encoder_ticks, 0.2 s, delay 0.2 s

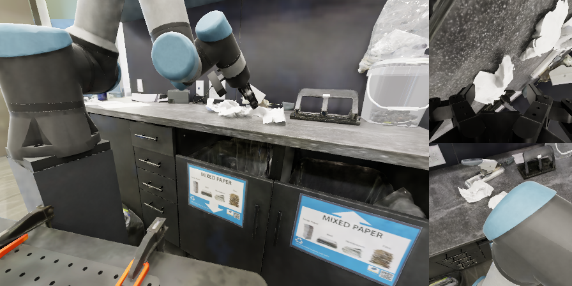R joints -241 -67 142 -203 -51 184, 479 -262 100, 78 -11 -61, 51 67 54, 72. Camera -152 -470 150, 83 46 -32, 49 -87 2
-691,1284,3666,-261,1468,4142,72

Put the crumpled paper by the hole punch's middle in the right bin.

-680,1284,3667,-277,1460,4163,72
